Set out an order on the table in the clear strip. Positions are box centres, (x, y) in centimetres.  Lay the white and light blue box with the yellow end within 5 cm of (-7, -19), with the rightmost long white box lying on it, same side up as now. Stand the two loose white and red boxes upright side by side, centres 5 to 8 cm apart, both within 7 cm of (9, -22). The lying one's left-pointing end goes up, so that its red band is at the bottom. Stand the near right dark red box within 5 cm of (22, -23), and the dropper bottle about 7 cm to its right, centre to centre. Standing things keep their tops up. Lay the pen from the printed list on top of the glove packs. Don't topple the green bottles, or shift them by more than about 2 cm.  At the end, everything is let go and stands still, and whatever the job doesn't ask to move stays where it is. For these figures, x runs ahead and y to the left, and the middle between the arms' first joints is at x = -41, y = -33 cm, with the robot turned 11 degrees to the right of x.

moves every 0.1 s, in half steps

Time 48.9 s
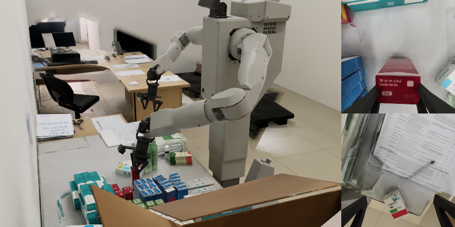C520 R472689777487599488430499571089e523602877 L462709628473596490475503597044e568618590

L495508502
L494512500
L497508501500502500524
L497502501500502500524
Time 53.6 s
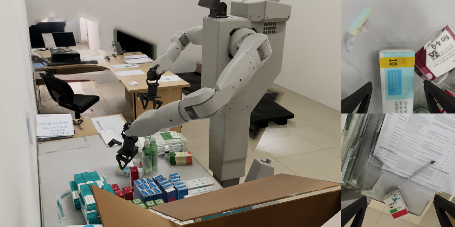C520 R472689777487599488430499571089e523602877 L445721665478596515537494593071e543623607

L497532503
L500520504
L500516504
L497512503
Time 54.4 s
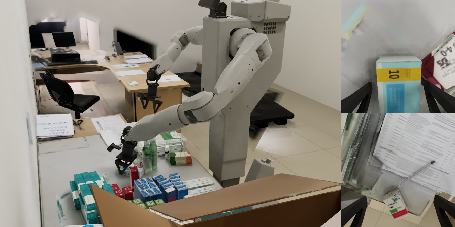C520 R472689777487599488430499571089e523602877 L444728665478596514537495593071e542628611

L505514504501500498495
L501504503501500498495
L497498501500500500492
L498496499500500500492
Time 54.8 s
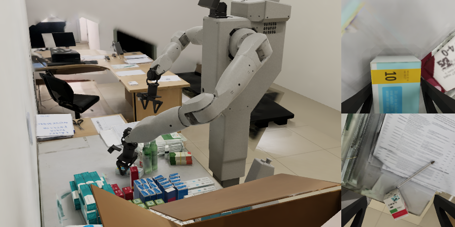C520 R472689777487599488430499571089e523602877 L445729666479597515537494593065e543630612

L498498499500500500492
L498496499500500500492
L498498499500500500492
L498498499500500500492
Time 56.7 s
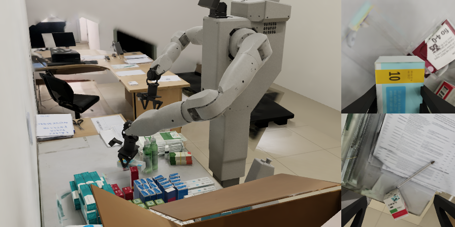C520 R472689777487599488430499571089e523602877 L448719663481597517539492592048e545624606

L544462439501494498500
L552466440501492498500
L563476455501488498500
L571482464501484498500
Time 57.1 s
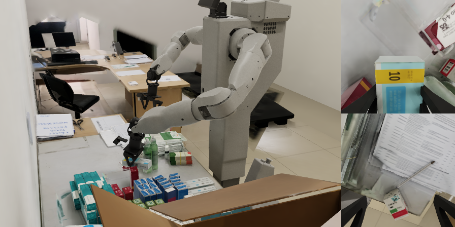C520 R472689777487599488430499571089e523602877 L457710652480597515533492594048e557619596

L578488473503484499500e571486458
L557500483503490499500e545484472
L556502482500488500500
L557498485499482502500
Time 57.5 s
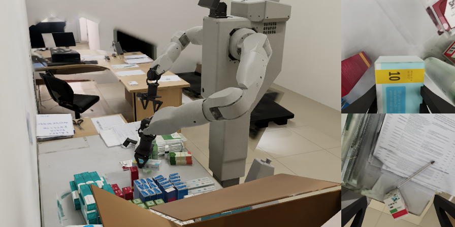C520 R472689777487599488430499571089e523602877 L468711648480597513525493596048e566618591

L575494498504482501500
L559506490502488501500
L561516490501488498500
L565518496500486500500
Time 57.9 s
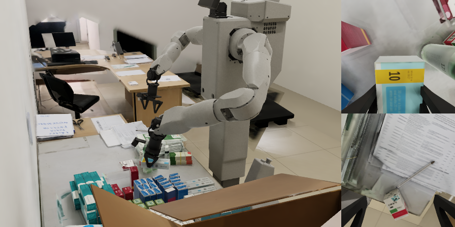C520 R472689777487599488430499571089e523602877 L478709646476596511515492599048e576617587

L582518509502486501500
L563516504501490498500
L562520499499490497500
L563522504498488499500
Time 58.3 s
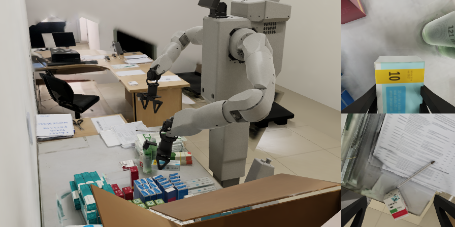C520 R472689777487599488430499571089e523602877 L490712647476597509508493599048e585617585

L575522517500488500500e558518498
L560520509501492498500e549518501
L564526511501490498500
L574528512498488499500
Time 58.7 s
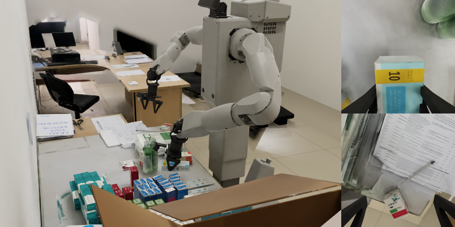C520 R472689777487599488430499571089e523602877 L502716650474596507500493600048e594620585

L577526518498488499500
L555518514501492498500
L559524513501492498500e541514504
L559522513500490500500e545516506
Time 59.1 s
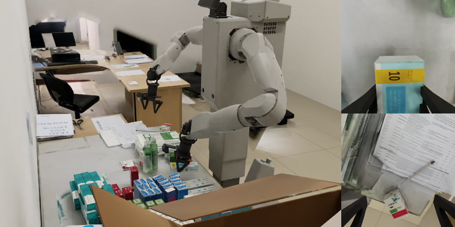C520 R472689777487599488430499571089e523602877 L512719653473596505494493600048e600621585

L565524513498488499500
L564526517500492496500
L545526512501494496500
L525522507
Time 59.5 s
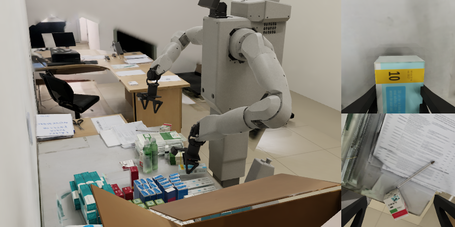C520 R472689777487599488430499571089e523602877 L523723656475597503488493599048e605623586

L515520501499496502500
L515518501
L514516503
L511518504
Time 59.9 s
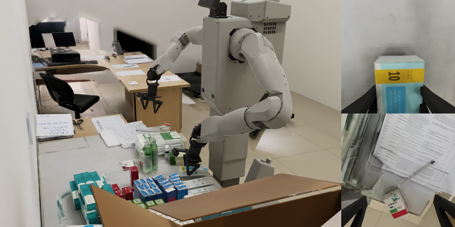C520 R472689777487599488430499571089e523602877 L523725655473596502487494599048e606624586

L506518502e508514507
L504518501e507516509
L509518505
L507512505501498498521
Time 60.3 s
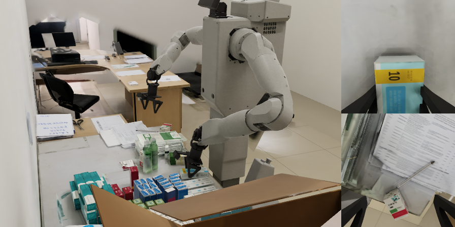C520 R472689777487599488430499571089e523602877 L525729655474596502487494599051e608625587

L501506503501498498521
L501502503501500498514
hold
hold
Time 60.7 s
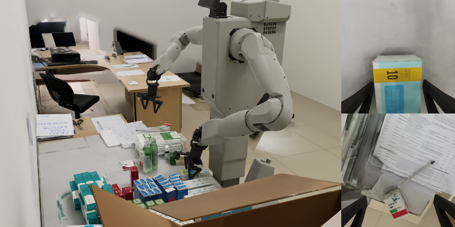C520 R472689777487599488430499571089e523602877 L525729656474597502486494599067e607626587

hold
L501502503
hold
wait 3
L505476498
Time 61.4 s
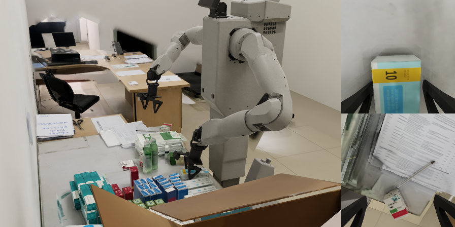C520 R472689777487599488430499571089e523602877 L525729656475597502486494599067e608625587

L509450499499498502500
L512434490499492504500
L511434470495488507500
L519440443495484509495
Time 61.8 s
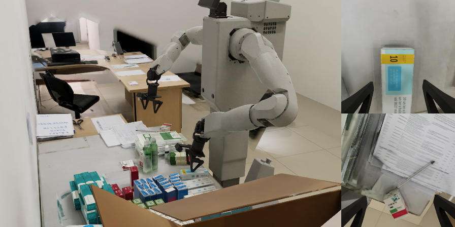C520 R472689777487599488430499571089e523602877 L527718654472596500482494598067e612619585

L526442422493480508495
L527450416492480505492
L522460427492484505492
L516470444493486506492
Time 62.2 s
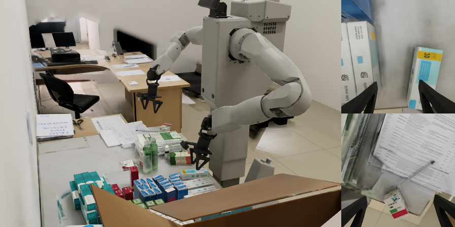C520 R472689777487599488430499571089e523602877 L531710642469595493471498596056e621609582

L509480469497492503492
L508488473497494501494
L507492470497494503500
L506492472497494503500
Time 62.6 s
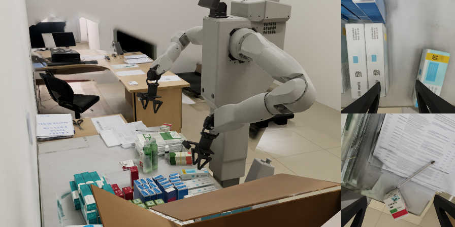C520 R472689777487599488430499571089e523602877 L533707637468594490467498594048e624605581

L506502477497496501500
L500510489
L498514493499498502500
L498516493
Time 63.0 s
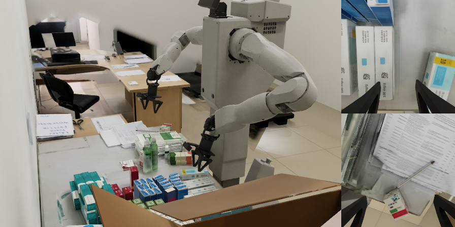C520 R472689777487599488430499571089e523602877 L533708633467594488465500593048e625604581

L499516497
L499516497
L499512497
L502506501
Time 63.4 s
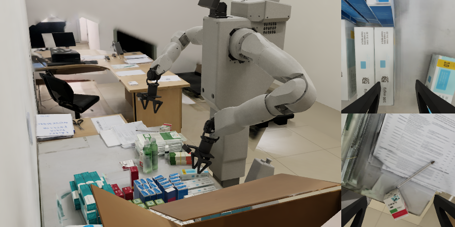C520 R472689777487599488430499571089e523602877 L532710632466593488464499593048e624605581

hold
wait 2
L499518497
L498536495
L498544495
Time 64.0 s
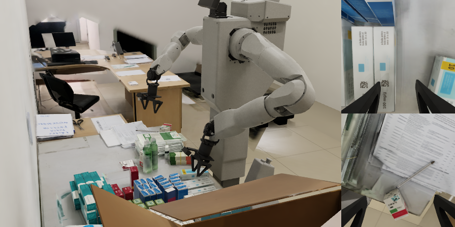C520 R472689777487599488430499571089e523602877 L532714631466593488464499593048e624607582

L498542499
L496532500
L496528500
L502516505
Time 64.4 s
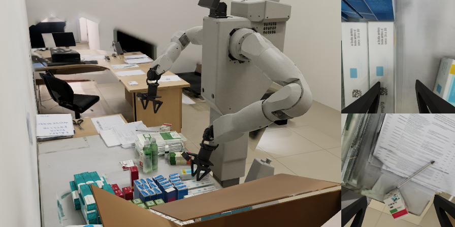C520 R472689777487599488430499571089e523602877 L531719631466593487464500593048e622610582

L510510512
L523510523
L534510534
L544512544
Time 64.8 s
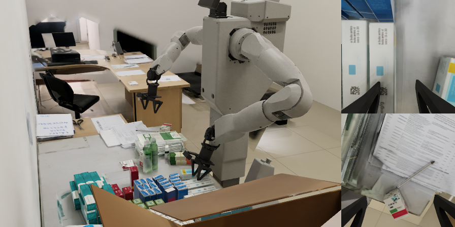C520 R472689777487599488430499571089e523602877 L533719633464592485464500593048e623610583

L549512548
L547510545
L548510543
L536498530
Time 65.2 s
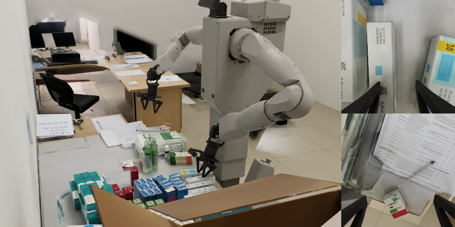C520 R472689777487599488430499571089e523602877 L539719640464592486464500593048e624610583

L524484517
L527480497
L528480482
L529486474
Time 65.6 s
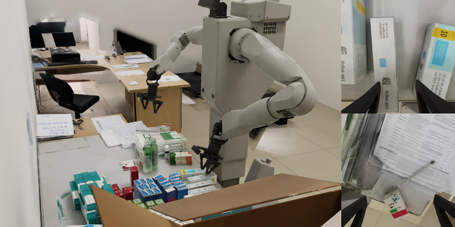C520 R472689777487599488430499571089e523602877 L544716641466593489465498594048e627607583

L527490478
L523492485
L517490489
L515492488
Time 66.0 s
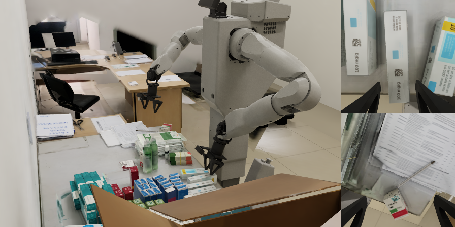C520 R472689777487599488430499571089e523602877 L547715638466593488465499593048e630603582

L514492490
L515494488
L514494490
L509496493
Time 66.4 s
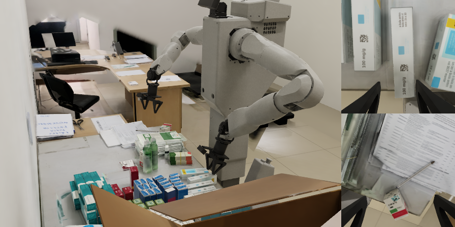C520 R472689777487599488430499571089e523602877 L550714637466593488464499593048e632600582

L504498495
hold
hold
L491512507498496499500
L484524513498492499500
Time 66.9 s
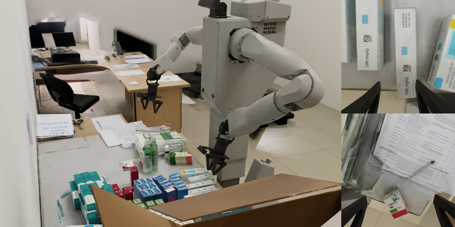C520 R472689777487599488430499571089e523602877 L549715636466593486463501593048e631601582

L484526520500494500500
L489524519
L496522505
L499522497
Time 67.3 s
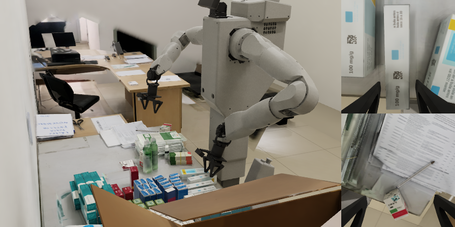C520 R472689777487599488430499571089e523602877 L547719639467593486461500592048e628607583

L500516500
L498512506
L497514503
L497516501
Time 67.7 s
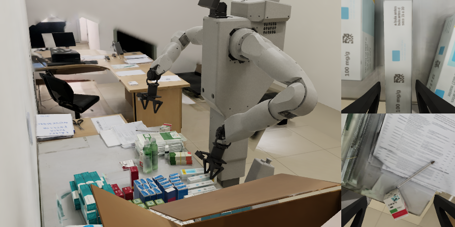C520 R472689777487599488430499571089e523602877 L547722638467593486461500592048e627608583

L498516499
L499512502
L499506502500498500495
L499502502500498500495
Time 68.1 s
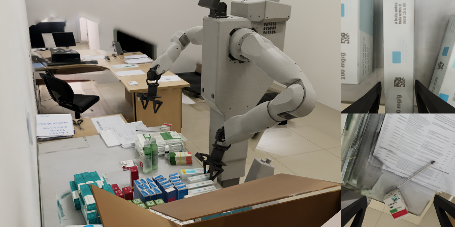C520 R472689777487599488430499571089e523602877 L547724638467593486461500592046e627609583

L499502502500500500492
L499502502500500500492
L500500500500500500492
L500500500500500500492
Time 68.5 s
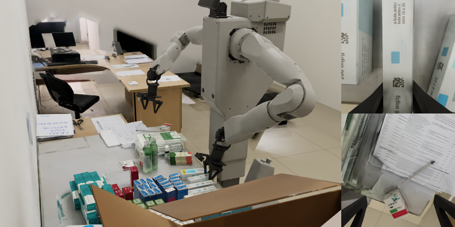C520 R472689777487599488430499571089e523602877 L547724639467593486460500592032e627610583

L500500500500500500492
L500500500500500500492
L500500500500500500492
L500500500500500500495
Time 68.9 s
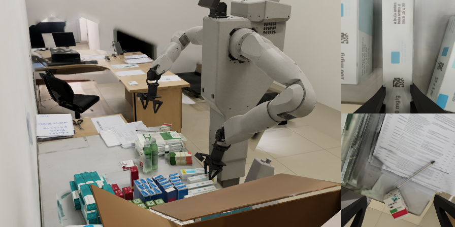C520 R472689777487599488430499571089e523602877 L547724639467593486460500592028e627610583

L500500500500500500495
L500500500500500500506
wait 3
L499474502
L498446506500502500500
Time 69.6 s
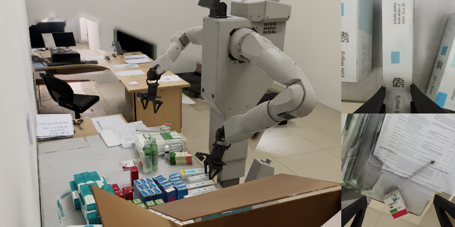C520 R472689777487599488430499571089e523602877 L548722640468594486461500592028e627609583

L492440523502510501500
L481448529499516502500
L470464547499522502500
L467472560501524503500
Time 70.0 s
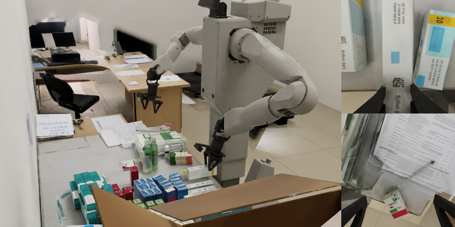C520 R472689777487599488430499571089e523602877 L546714646467594489471501596028e627607583

L470478559501522503500
L473486550501518503500
L477492540499514502500
L479494533499512502500e490528509
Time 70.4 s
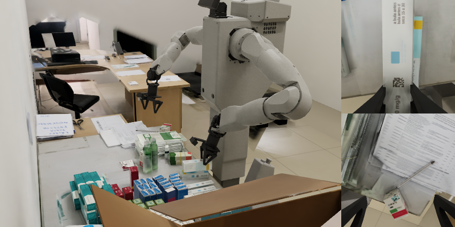C520 R472689777487599488430499571089e523602877 L542712654466594493481500598028e623612583

L485504522501508503500e495524509
L497518514
L509526510
L500518506500502500500
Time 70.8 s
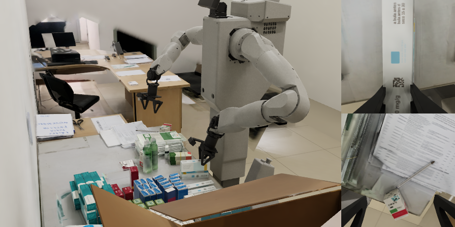C520 R472689777487599488430499571089e523602877 L540714657465593494485500599028e622616585

L496508505
L497508503
L497512501
L499516502
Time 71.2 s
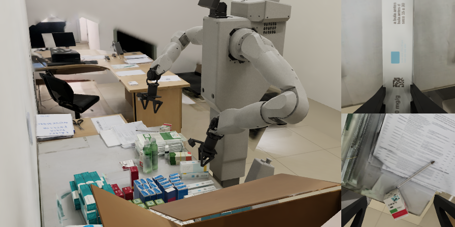C520 R472689777487599488430499571089e523602877 L540716657464593495486500599028e621617585

L499510502
L499504502500500500525
L499502502500500500525
L499502502500500500517
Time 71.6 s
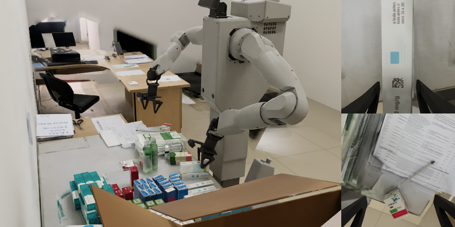C520 R472689777487599488430499571089e523602877 L539717658464593495486500599050e621618585

hold
hold
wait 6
R497512508499510502500 L503472499
R495524513499518502500 L506444500
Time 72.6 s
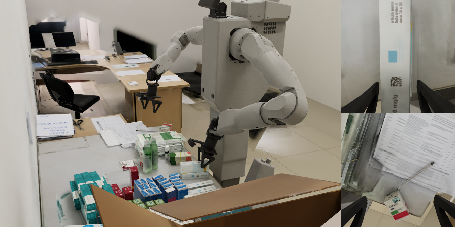C520 R470689777485598487432499574089e523602877 L540715659464593495486500599052e621617585

R495530519500528500500 L502426488503498503500
R499530519498534499500 L491424467502494505500
R503518510498520499500 L489452466499494504500
R504516508501516498495 L495464456496496505500
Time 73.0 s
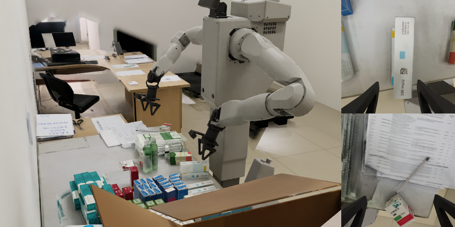C520 R469693780482598489446500584089e523603878 L540704655463593495483498599052e625609583

R500516511500520500495 L497464445498496506500
R498518510497524501493e496496499 L500460430496494505500
R500520511500524500492e496496499 L501462415494492504500
R497516514500524500492 L499462421496492505500
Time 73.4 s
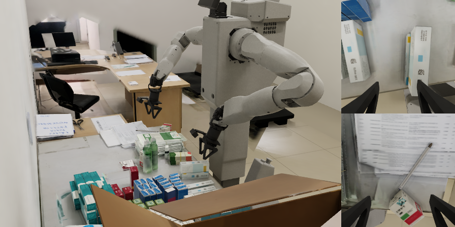C520 R472699782484598492460501592077e524603878 L540698644460592494480498598052e631598582

R474502507498524506492 L504464419494492504500
R489504507499514502494 L502476443495494502500
R497510508502514501492 L500476447497496503500
R497514508499520502492 L498470442498496506500
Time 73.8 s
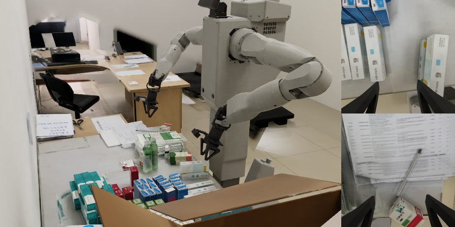C520 R468698783479598494472500596065e523604877 L541693634458591492478498597052e637588582

R497518508499524502492 L500462423496494505500
R502514507500514500495 L502474437495494502500
R502516505498514499492 L500476442497494503500
R499516508500520500492 L498470442498496506500
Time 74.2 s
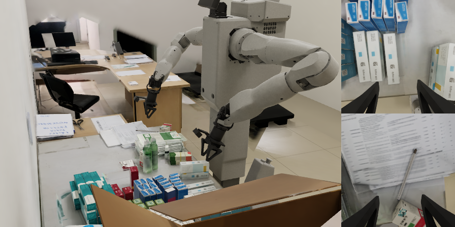C520 R467700785477597496482500598056e524605877 L541689624457590489474499597052e641580583

R498520510500524500492 L502462426498494506500
R502514505500516500495 L502472437495494502500
R502516505498514499492 L503474439495494502500e512456507
R499520508500518500493 L500474447499496504500e512456509
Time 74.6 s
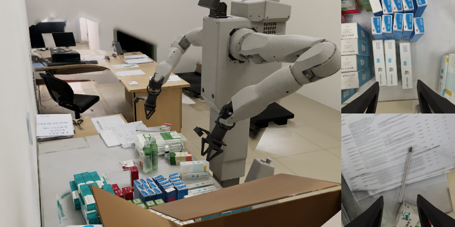C520 R466703786476597498497501600043e524607877 L539682612453587487472499596052e646572585

R498522510500520500500 L508474443
R502520505500516500500e495506496 L516480438496494499500
R503512503500508500500e492496497 L507486464
R497514501 L501488479
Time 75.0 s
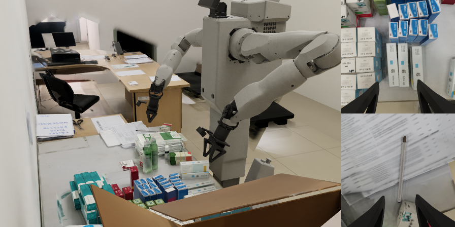C520 R470708788478598501505500600041e524609876 L541680603454587485469500595052e649565587

R479508499499504504500 L501486481
R486516503 L498482476499498502500
R498518499500504500500 L500482472
R499516497 L499486478
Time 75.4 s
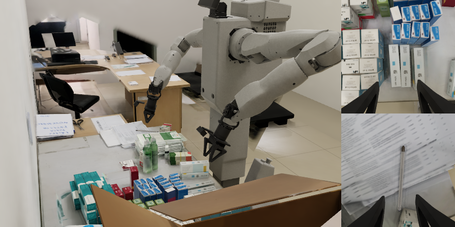C520 R466710788476597501508501600041e524611875 L541678601453587485469499595052e650563587

R498514499500504500500 L499486485
R499516502 L500486483
R499516502 L499486480
R500512500500502500500 L499490485
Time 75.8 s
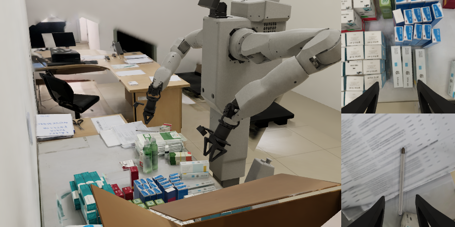C520 R465712788476597502510501600041e524613874 L541676598453587485469499595052e650562588

R502506501 L500492489
Re494494500 L500494496
Re494492500 L499494497
L499494497
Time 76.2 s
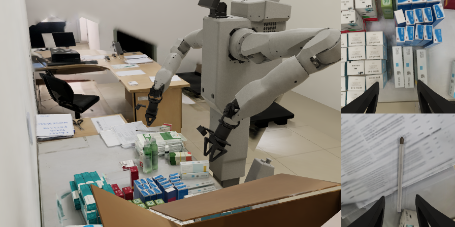C520 R468714788478598502510500600041e524613874 L541676598453587485469499595052e651562588

R485492499 L499496497
L499496497
R506504500
R504504501
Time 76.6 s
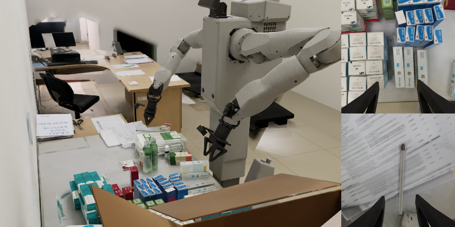C520 R466713788477597502510501599041e524613874 L541676597453587485469500595052e651561588

hold
hold
hold
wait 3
R497518503500500500495
